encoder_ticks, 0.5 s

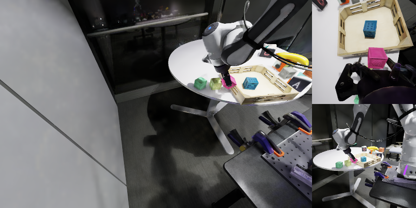R joints -2 31 6 -119 -46 130 -19, 526 -69 69, -13 -52 -85, -86 48 -16, 88. Camera 139 544 543, 65 -24 -72, -43 -90 -8
2022,2400,2113,695,1525,3526,1830,88

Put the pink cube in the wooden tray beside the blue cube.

2023,2395,2108,677,1516,3539,1856,88
